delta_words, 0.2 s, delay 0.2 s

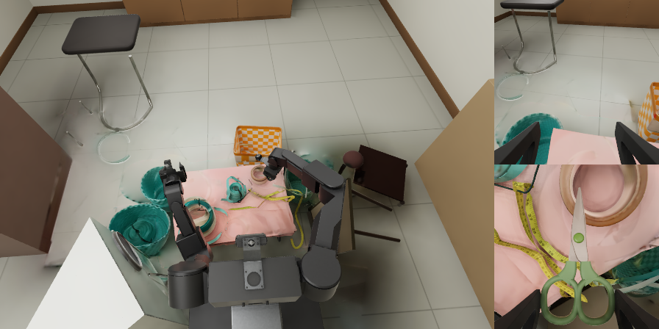R 99 1242 733, -6 100 -1, 53 4 85, 61. L -370 1074 688, -23 29 93, 97 0 24, 63. Camera 1383, -2 84 54, 100 3 0

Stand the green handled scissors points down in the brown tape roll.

R right 2 up 7 away 17 cw 3 tipright 3 close 41 L right 0 open 1
